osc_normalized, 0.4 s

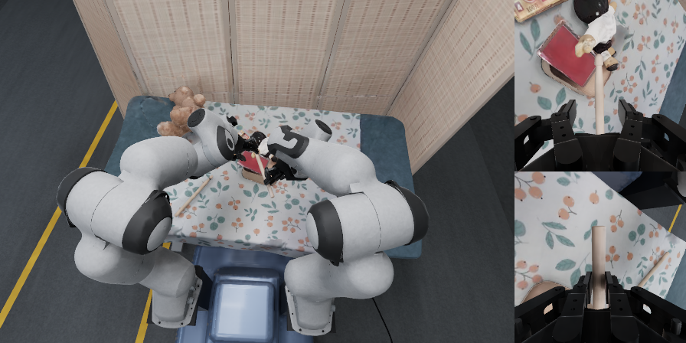R 368 -80 177, -17 47 -86, -30 81 50, 15. L 455 4 226, 18 -46 -87, 28 -82 50, 50. Camera -153 -41 1196, 48 1 -88, 4 -100 1

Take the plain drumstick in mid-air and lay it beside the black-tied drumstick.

[0.000, 0.000, 0.000, 0.000, 0.000, 0.000, 1.00, -0.001, 0.000, 0.001, 0.000, 0.000, 0.000, -0.18]
